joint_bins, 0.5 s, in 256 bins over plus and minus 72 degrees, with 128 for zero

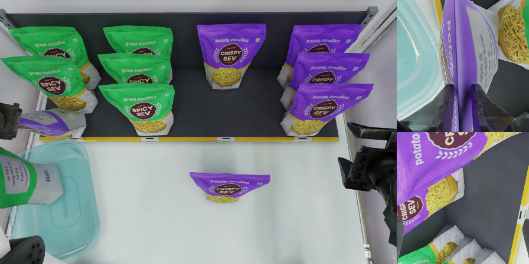R joints -11 77 91 -59 4 81, 352 -349 328, 69 -20 -69, -71 -2 -70, 85. L joints 9 111 136 -86 -31 -67, 397 436 318, 32 58 -75, 95 -18 27, 14. Camera 181 -22 902, 32 2 -95, 2 -100 -1

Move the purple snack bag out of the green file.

128 128 128 128 128 128 254 128 129 130 127 128 129 0
